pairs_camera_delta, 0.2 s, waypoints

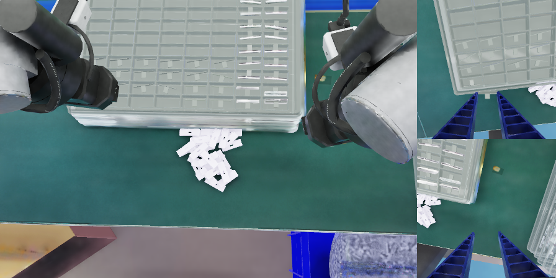R 186 -14 595, 3 5 100, 98 -21 -2, 40. L -173 -63 650, 12 5 99, 99 12 -12, 32. Camera 715, -8 -25 -97

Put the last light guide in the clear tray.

R: position x=+50 y=+15 z=-6 rotation rx=-0.1 ry=+0.0 rz=-1.2 grip=-1 | L: position x=+17 y=-11 z=+12 rotation rx=-0.4 ry=-1.2 rz=-4.9 grip=-5
